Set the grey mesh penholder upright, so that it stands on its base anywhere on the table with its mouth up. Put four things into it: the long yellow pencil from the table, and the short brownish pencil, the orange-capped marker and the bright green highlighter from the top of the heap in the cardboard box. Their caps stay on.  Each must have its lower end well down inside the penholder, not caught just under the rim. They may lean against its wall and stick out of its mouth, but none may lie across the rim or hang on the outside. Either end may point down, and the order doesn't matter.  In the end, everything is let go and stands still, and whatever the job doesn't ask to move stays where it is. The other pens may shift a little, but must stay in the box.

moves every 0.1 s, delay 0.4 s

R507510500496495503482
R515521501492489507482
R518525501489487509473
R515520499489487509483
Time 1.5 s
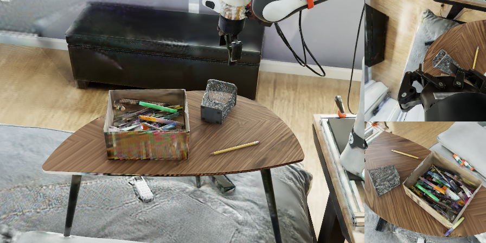C539 R536694568497598520526521406089e657611538

R507515496489487508480
R507516498490487509490
R508517497490487509481
R507515495489487509490
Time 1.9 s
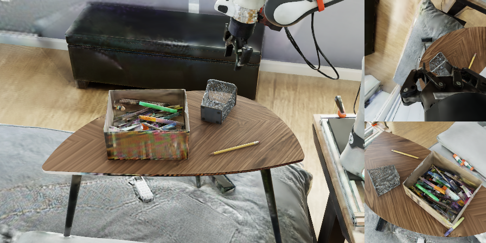C539 R541701568486599509538513408064e666612540

R505514495489487509484
R504514495489487509493
R504514493489487509494
R502513494489487508500
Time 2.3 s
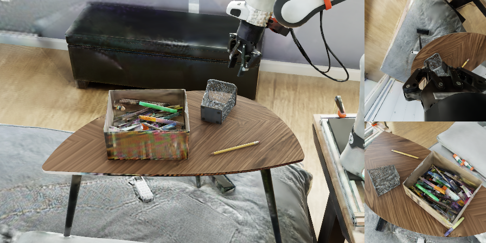C539 R544708567475596491554506416043e673614545

R500512494490487508500
R500512493490487509500
R499511492489487509500
R498511492489487509500
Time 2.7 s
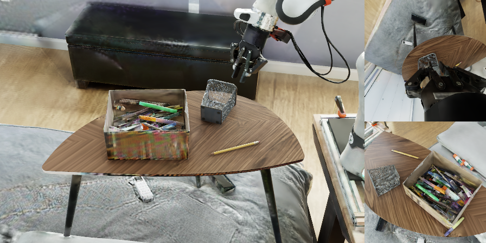C539 R546714565468590471568501427031e676617554

R496510491489487508500
R495509491489487508500
R494510492493492505500
R494510493498497502500
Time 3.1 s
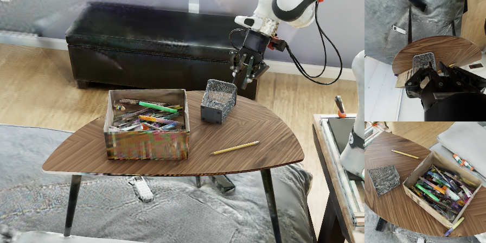C539 R547719562465581452581501441031e675619563

R494510492
R496508493
R497506495
R497505496
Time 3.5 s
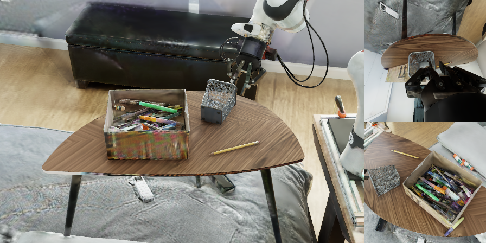C539 R545722559466571438588502453031e671622573

R496506495
R496507495
R497506496
R498503498
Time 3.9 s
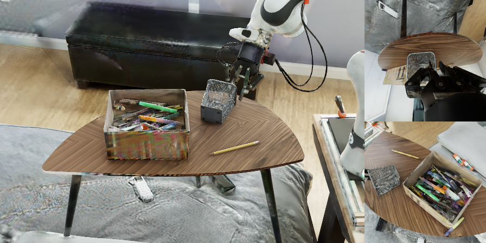C539 R544725556466571439589502454031e668621573

R499501500
hold
hold
R500501500499500500469
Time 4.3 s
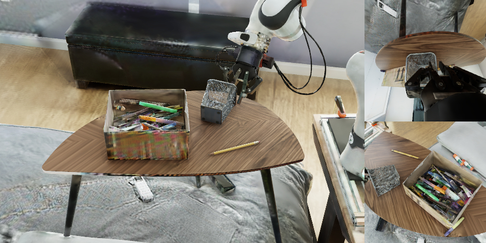C539 R543727554466571439589502454031e666621574

R500501499499500500469
R500501499499500500472
R500500499500500500482
R500500500500500500491
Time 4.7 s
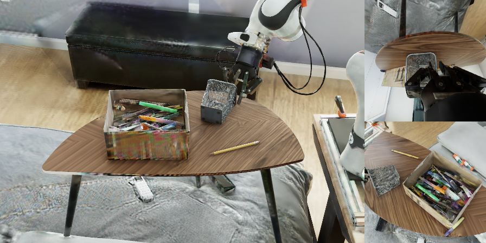C539 R543727554466571439589502454030e666621574

R500500500500500500495
R500489502507497500495
R499478503515494500495
R499473502519494498495
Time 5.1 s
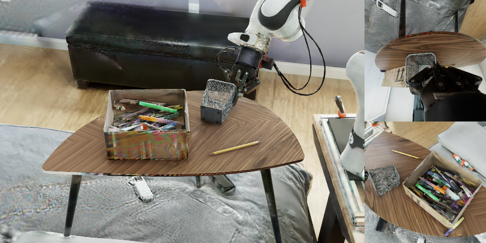C539 R543728554466571438589502454006e666621574

R500478500518494498495
R499483500518494499496
R499483499518494499496
R498487497519494498496
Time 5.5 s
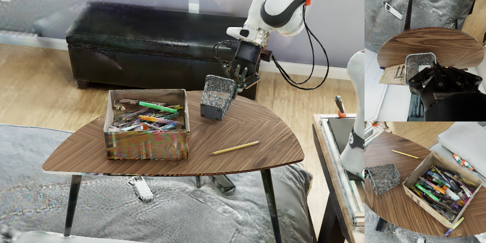C539 R542722555469578446591509460005e668620570

R498489497518494498496
R496492497518494499496
R496491497518494499496
R496492496519494499496
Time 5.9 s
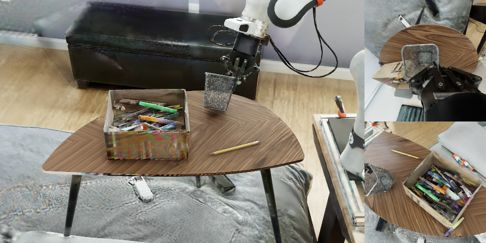C539 R541715554474590466595517472005e670617561

R496493495519494499496
R495494495518494499496
R496494496518494499496
R495494495519494500496
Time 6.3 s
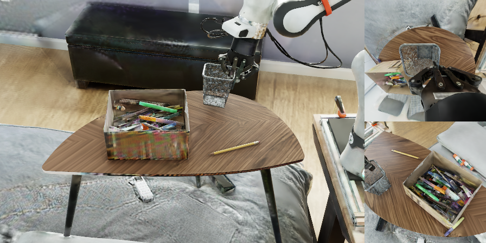C539 R539711552477597488597521487005e669615555

R495495495519494500496
R496498496518494500496
R496499496518494500496
R496501496519494500496
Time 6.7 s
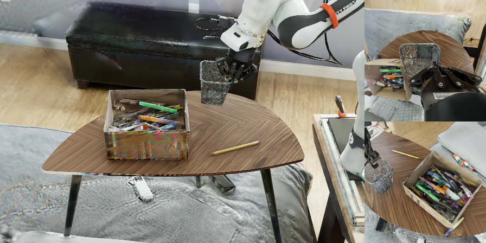C539 R537709549478597511598522503005e666613549

R496503496519494500496
R497506498517495500496
R497505500513496500496
R498505500512497500496
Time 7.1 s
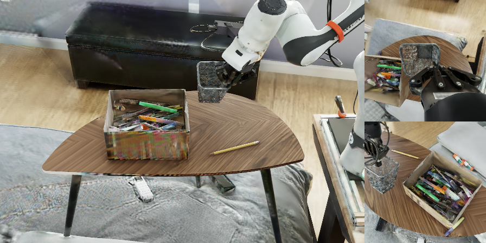C539 R535708546476591533596519518005e663612544

R499502501507498501496
R499503501
R500503503
R500503502
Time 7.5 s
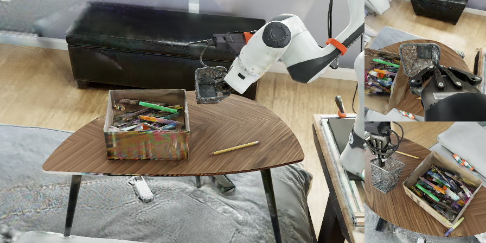C539 R534711545473582550595513529005e659611540

R500503500
R499502501
R499502501
hold
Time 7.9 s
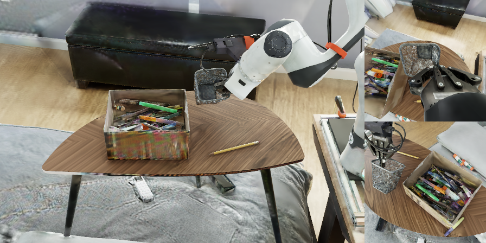C539 R534712545472580553594512531005e658611539

hold
hold
hold
hold
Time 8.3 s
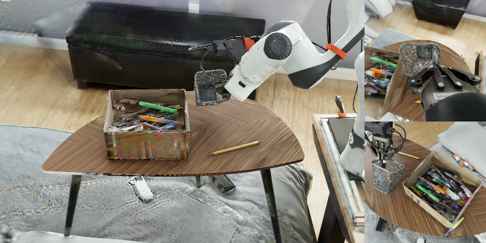C539 R534713545472580553594512531005e657611539

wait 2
R501501497492501498496
R501502494485501496496
R501501493481500495496
R502501491481500496496
R503503489481500496496
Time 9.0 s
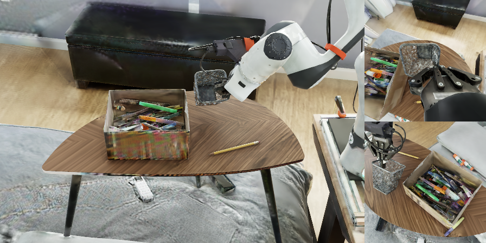C539 R534714545472581552594513530005e657611539

R502502491481500495496
R501502491481500495496
R500501490481500495496
R501502490481500495496
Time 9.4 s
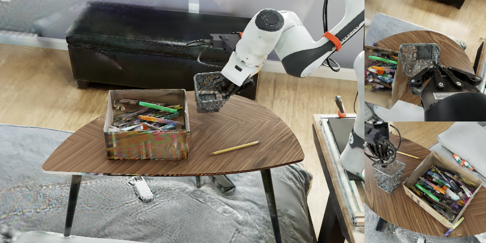C539 R534714542478592531596515525005e659611543

R501502490481500495496
R500502494488500497496
R500503497496500499496
R500504496
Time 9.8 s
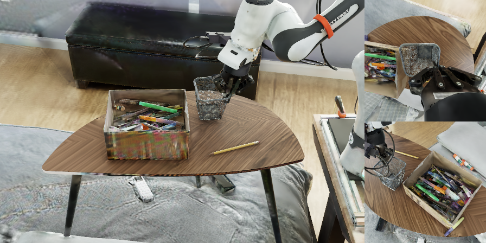C539 R535715539484599505597515520005e658612547

R500504497
R499503499
R499502500
R500502500
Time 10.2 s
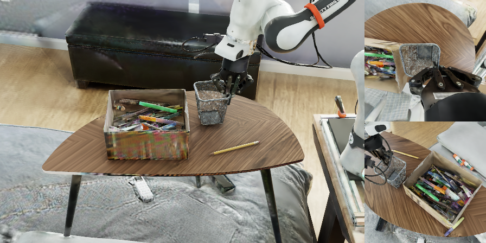C539 R535716537487599492597514518005e657612549

hold
hold
hold
hold
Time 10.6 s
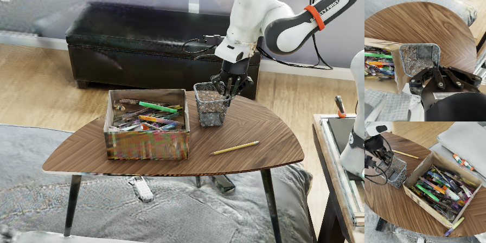C539 R535717537487599492597514518005e657612549

R499500499500499500523
R499499499500499500523
R500498499500500500521
R501497500500500500511
R502483500
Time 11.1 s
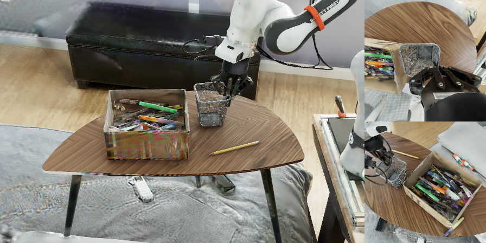C539 R535717537487599492597514518005e657612549

R503469501
R502462501500507499500
R500467501500513498500
R491474500500517497500
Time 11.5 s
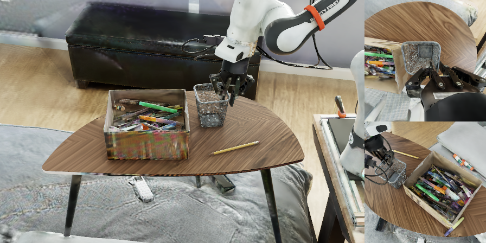C539 R535716537486599492597515518027e657612549

R484476499500518497500
R476482500500519497500
R473488499500519497500
R471493499500519498500
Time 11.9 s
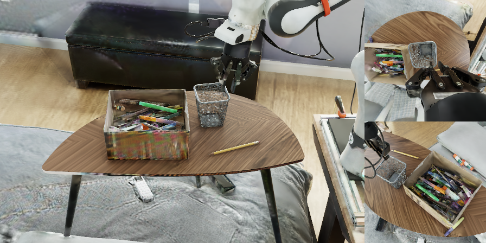C539 R535702537486599493599514506027e661612549

R470495498499519498500
R471497498499519498500
R470498499499519497500
R470498498500519497500
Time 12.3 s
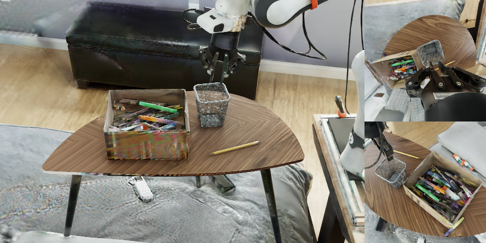C539 R525696537488599496597511478027e652611545

R469498498500518497500
R470499498499519498500
R470500499499519498500
R470501498499519497500
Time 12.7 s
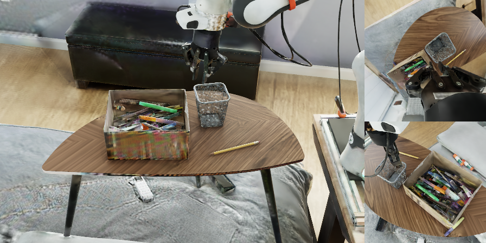C539 R512695537489599498587508451027e639612540

R469501497499519497500
R469502498499519498500
R470502499499519498500
R471505498499519497500
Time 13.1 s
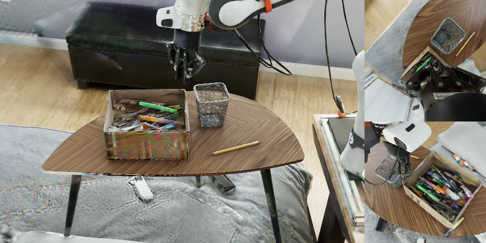C539 R500695537492600500569506428027e626615536

R470506498499518497500
R472512499499519497500
R475514499499519498500
R481521499499519498500
